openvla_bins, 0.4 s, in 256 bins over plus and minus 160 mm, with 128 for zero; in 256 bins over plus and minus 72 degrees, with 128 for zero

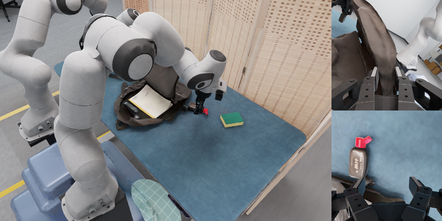R 153 -21 1145, -13 56 82, -19 80 -58, 70. L -119 -257 1241, 10 86 -49, -78 -24 -58, 25. Camera 942, 0 -68 -73

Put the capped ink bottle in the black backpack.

135 110 155 123 132 138 210 128 128 128 128 128 128 1
